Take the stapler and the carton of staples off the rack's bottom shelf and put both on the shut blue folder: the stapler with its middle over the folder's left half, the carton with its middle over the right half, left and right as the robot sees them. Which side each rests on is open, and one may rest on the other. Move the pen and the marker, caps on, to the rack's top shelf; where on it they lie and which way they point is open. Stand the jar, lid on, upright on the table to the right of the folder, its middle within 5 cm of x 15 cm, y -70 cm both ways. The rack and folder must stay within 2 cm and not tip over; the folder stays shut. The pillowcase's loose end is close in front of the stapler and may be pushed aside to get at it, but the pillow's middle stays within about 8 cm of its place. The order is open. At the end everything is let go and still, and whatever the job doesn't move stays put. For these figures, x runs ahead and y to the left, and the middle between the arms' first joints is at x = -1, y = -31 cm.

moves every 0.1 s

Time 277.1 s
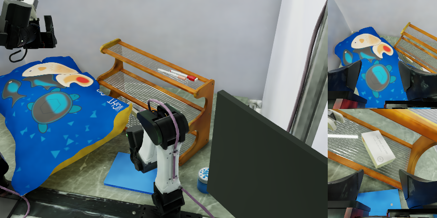C538 R499746516540527588591477466087 L399648535509528596600496492088

R501495519516508522500
R500493518515506519500
R500494515511504513500
R500497513507502509500
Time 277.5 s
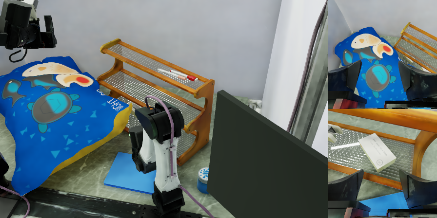C538 R500747518542525587590494458087 L399648535509528596600496492088

R500499510503501505500
R500499509502500503500
R498498509502499502500
R498498508
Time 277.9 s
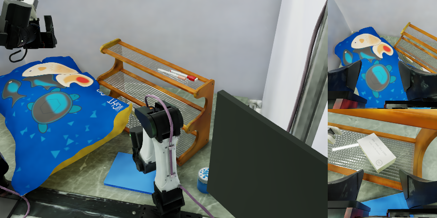C538 R501748518543525587590496456087 L399648535509528596600496492088

R498497509502499502500
R498495509503499502500
R498495509503499502500
R498496508502499502500
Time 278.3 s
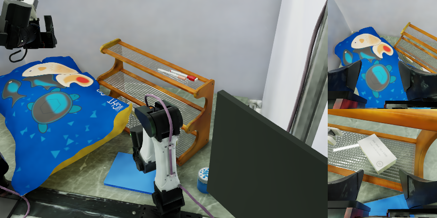C538 R501747520543525587590497457087 L399648535509528596600496492088

R498497505
R499498502
hold
hold
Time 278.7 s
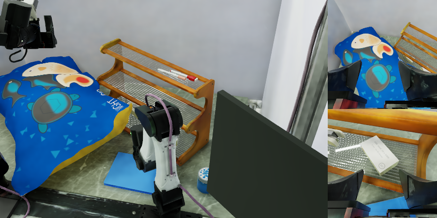C538 R500747521542524588590499457087 L399648535509528596600496492088

hold
hold
R500497503502497499500
R500494506504494499500
R502493510506491498500
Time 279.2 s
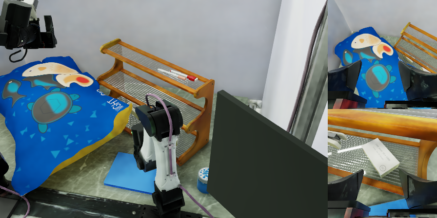C538 R500745523540522589591501459087 L399648535509528596600496492088

R505495511507489497500
R507502509504490496500
R508505507503492496500
R505504508502495496500
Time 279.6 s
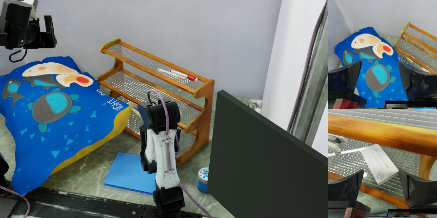C538 R504746526535518592593501464087 L399648535509528596600496492088

R503505507501497497500
R500505506501498497500
R497502507501499498500
R493501507
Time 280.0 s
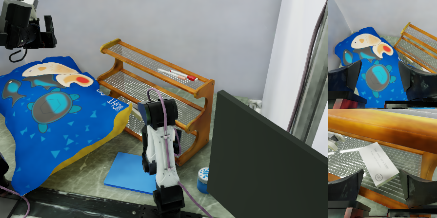C538 R504748528534518592594499465087 L399648535509528596600496492088

R491500506
R488502504499499498500
R487504502
R483505503498499498500
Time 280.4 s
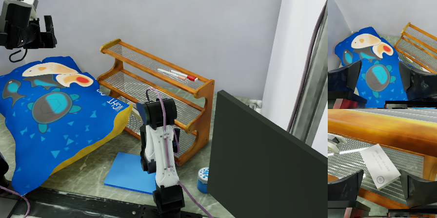C538 R503748529535517592593498464087 L399648535509528596600496492088

R483505503498498499500
R486506502497498499500
R487507501497498499500
R487506501498498500500
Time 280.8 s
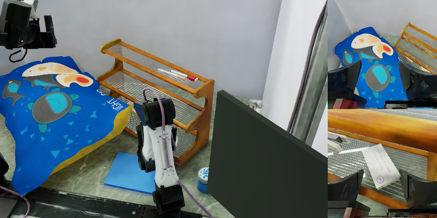C538 R500748530535517592594497465088 L399648535509528596600496492088

R485506501498497500500
R486505501499497500500
R488505501499497500500
R490504501499496501500
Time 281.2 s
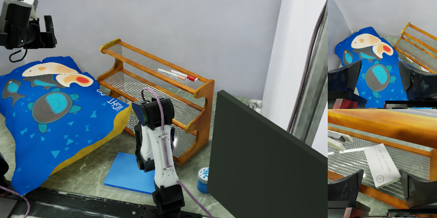C538 R498748530534517592594497466088 L399648535509528596600496492088

R491503501500496501500
R491503501500496501500
R491502501500496501500
R491502501500496501500
R492502501500496501500
R492502501500497501500
R493502501500497501500
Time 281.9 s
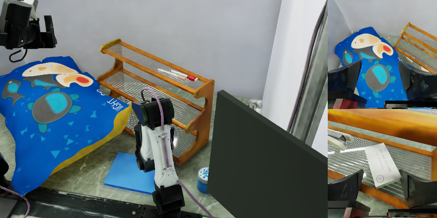C538 R498748530533518593594497467088 L399648535509528596600496492088

R494501500
R496500501
R497500500
R498500500
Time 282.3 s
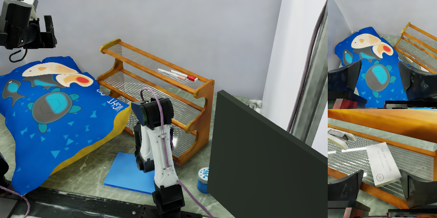C538 R497748531532518593595498468088 L399648535509528596600496492088

hold
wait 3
R499500501500496501493
R498501501499493501493
R499501501498488501491
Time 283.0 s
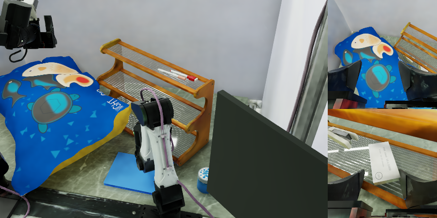C538 R494749531527518595596499473082 L399648535509528596600496492088

R503501499498486501500
R510500497498490500500
R513498495499495499500
R515495495
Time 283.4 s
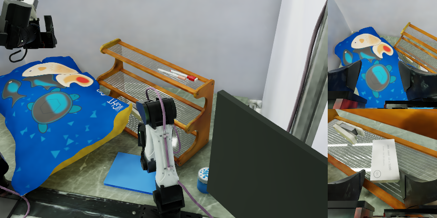C538 R494751532514522597599502485078 L399648535509528596600496492088

R518495494500503498500
R519495493500504497500
R518495494500505497500
R517496493500505497500
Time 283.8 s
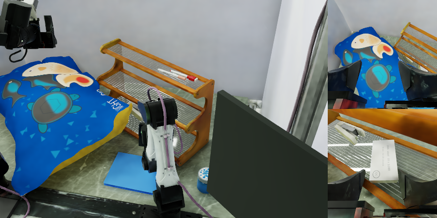C538 R494750531513522597599503486078 L399648535509528596600496492088

R517497494500505497500
R517497494500505497500
R517497494500505497500
R514496495500505497500
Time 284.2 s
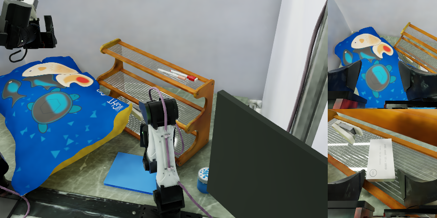C538 R496750530514522596599502485078 L399648535509528596600496492088

R510496497501504498500
R506497499500503498500
R505501498
R503501499
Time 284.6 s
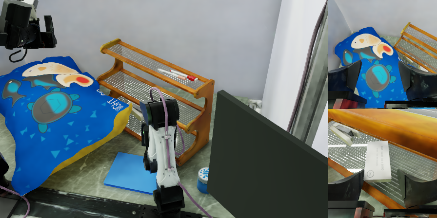C538 R498749530516521596599500483078 L399648535509528596600496492088

R502502499
R501503499
R500503499
R500503499
R500503499
R500503499
R500503499
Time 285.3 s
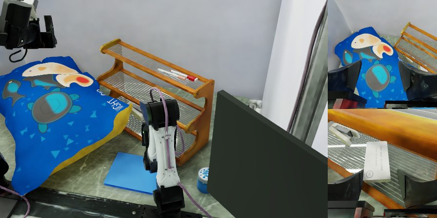C538 R498749530517521596598500482078 L399648535509528596600496492088

R500503500
hold
hold
hold
R500501500500500500470
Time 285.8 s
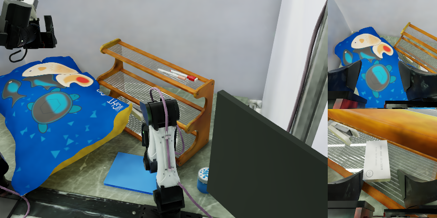C538 R498749530517522596598500483074 L399648535509528596600496492088

R500501500500500500470
R500500500500500500478
R500500500500500500489
R500500500500500500489
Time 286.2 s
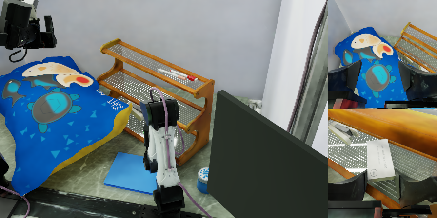C538 R498749530517522596598500483061 L399648535509528596600496492088

R500500500501500500488
hold
hold
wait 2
R500497500
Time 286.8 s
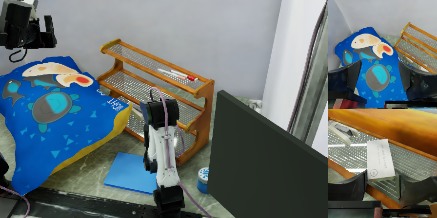C538 R498749530517521596598500483061 L399648535509528596600496492088

R500494499502501499490
R500488498505501499490
R500482497507502498490
R500479495508502497490
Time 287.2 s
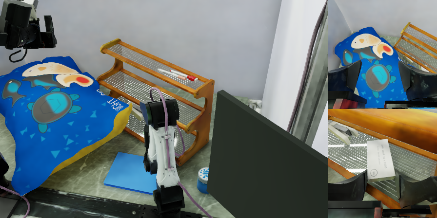C538 R499749529518521596598499481061 L399648535509528596600496492088

R499476495508502498490
R495476496508500499490
R492477497507498501490
R491477501507498502490
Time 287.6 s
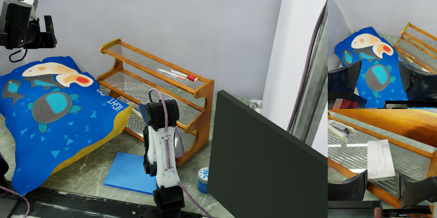C538 R500749526521521596598496479061 L399648535509528596600496492088

R490478503507497502490
R489479504508497502490
R489479505508497503490
R489479505508497503490
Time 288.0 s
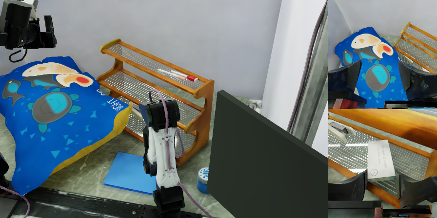C538 R500748526522521595598495479061 L399648535509528596600496492088

R489479505508496503490
R490480505508496503490
R491482506508497503490
R494485506507498503490
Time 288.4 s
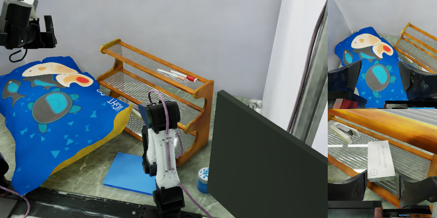C538 R498746525519519596598496482060 L399648535509528596600496492088

R498487506506500502490
R500488506505500502490
R501488505505501502490
R501489505505501502490
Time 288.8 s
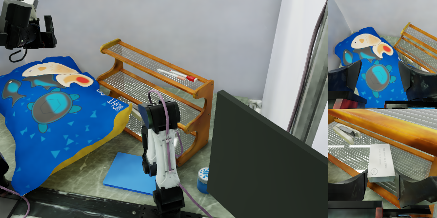C538 R497745526517518597598497483060 L399648535509528596600496492088

R500491505504501502490
R500493504504501501490
R500493504504501501490
R500493504504500501490
R501493504504501501490
R500493504504500501490
R499493504504500501490
R499493503504500501490
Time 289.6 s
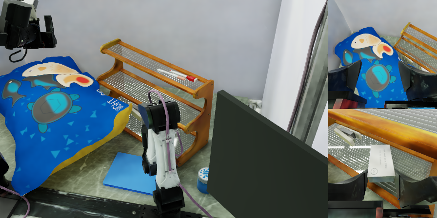C538 R497745526517517597598497483059 L399648535509528596600496492088

R500493503503500501490
R500493502503500501490
R500494502503500501490
R500493502503500501490
R501494499502501501490
R502495497500502501490
R503494491499504501490
R504494486498506501490
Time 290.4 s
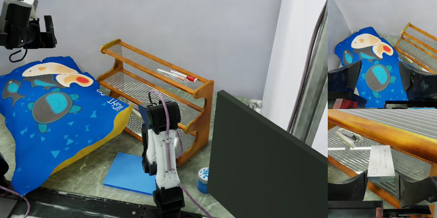C538 R497742527518514597598499481059 L399648535509528596600496492088

R505498485496506500490
R504510480492505498490
R504521477487504497490
R504527474485504496490
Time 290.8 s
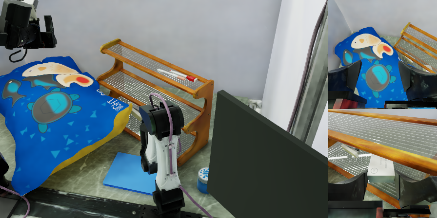C538 R497735526522508597597504478059 L399648535509528596600496492088

R504527476485503496490
R502523479487502496490
R499520482489500496490
R499521483489499496490
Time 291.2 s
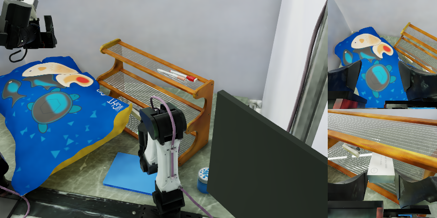C538 R496734524523508597597505477059 L399648535509528596600496492088

R501523484488499496490
R503526485488500495490
R504527485487500495490
R504528485487500495490
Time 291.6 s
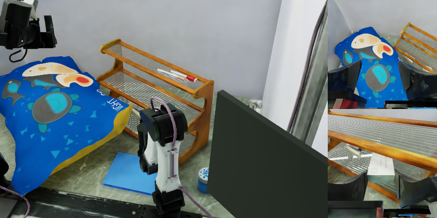C538 R495733524522508597597505478059 L399648535509528596600496492088

R504528485487500495490
R504526487488500495490
R503522490490500496490
R502517494492501497490
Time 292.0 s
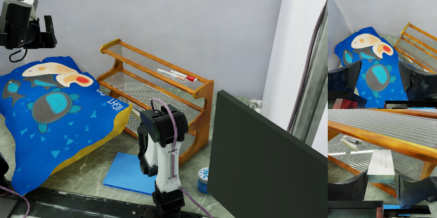C538 R496737521522513597597502478059 L399648535509528596600496492088

R502512496494501498490
R502509497495501498490
R502505499497500499490
R501502500
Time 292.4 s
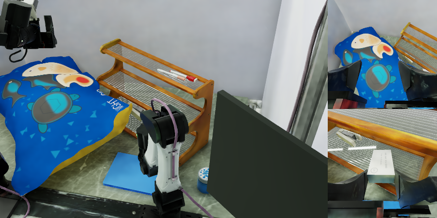C538 R496740520522518596597499477059 L399648535509528596600496492088

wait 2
R500498501
R500498501
R499498501
R499499501
R499499501
hold
R498499501
R499499501
R499499501
hold
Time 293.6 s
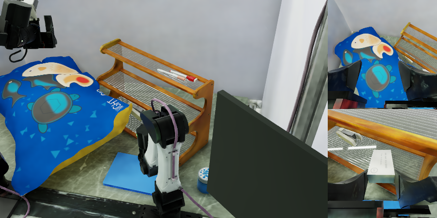C538 R496740520522518596598499478059 L399648535509528596600496492088

hold
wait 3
R500501500
R500504499499501501490
R499509497498501502490
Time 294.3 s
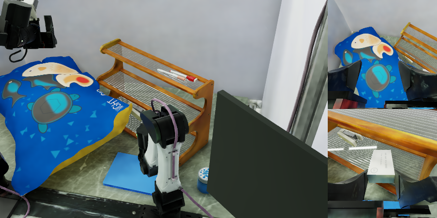C538 R495740520521517596598500478059 L399648535509528596600496492088

R499516495496501502490
R499521493494501502490
R501523491494502501490
R501524490493501501490
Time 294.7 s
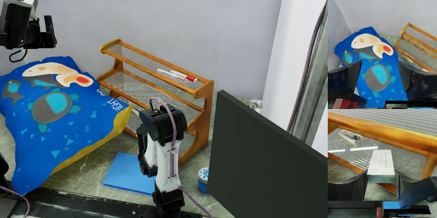C538 R495740520522517596597503477059 L399648535509528596600496492088

R501527489491501500490
R501527488490500499514
R501527488490500498500
R501527487490500497512
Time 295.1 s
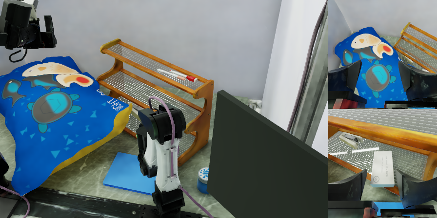C538 R495740521522516596597507476071 L399648535509528596600496492088

R502528487489499496500
R503529487488499495500
R504529487488500495500
R504527487488500495500
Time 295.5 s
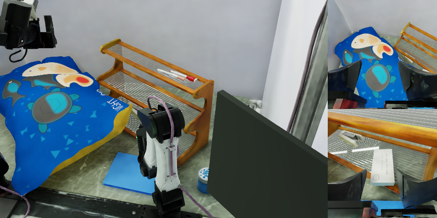C538 R495742520522518596597506477071 L399648535509528596600496492088

R503522490490500496500
R502516493492500496500
R502509498496500498500
R501504501
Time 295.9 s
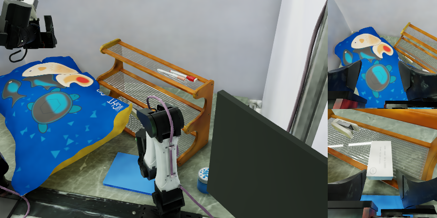C538 R495747518522524595597501477071 L399648535509528596600496492088

R500501507501499499500
R500499512
R499496513503498500500
R498490517505497501500
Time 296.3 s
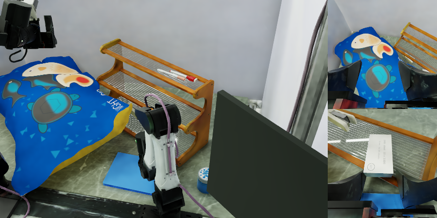C538 R496751517522528594598499478071 L399648535509528596600496492088

R498486521507498501500
R499487523507498500500
R500486522507499500500
R502489520506501500500
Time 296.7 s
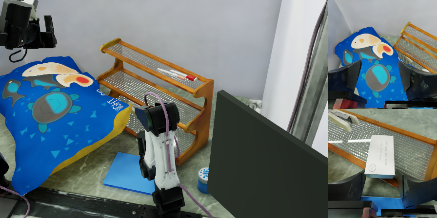C538 R495751519520527594598499480071 L399648535509528596600496492088

R505491517504502500500
R505492516504503500500
R505492515503503500500
R505492514503503499500
